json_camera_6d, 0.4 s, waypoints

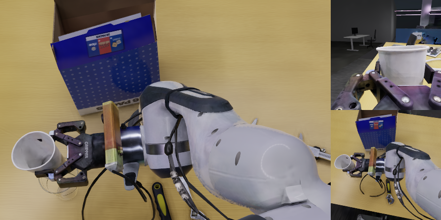R -265 98 863, -99 10 -10, -13 -85 50, 75. Camera 1001, 0 -51 -86
{"arm": {"position": [-0.265, 0.098, 0.863], "rotation": [0.037, -0.511, -0.859, -0.133, -0.854, 0.503], "gripper": 0.075}}

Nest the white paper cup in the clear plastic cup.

{"arm": {"position": [-0.257, 0.110, 0.881], "rotation": [0.125, -0.548, -0.827, -0.135, -0.835, 0.533], "gripper": 0.075}}
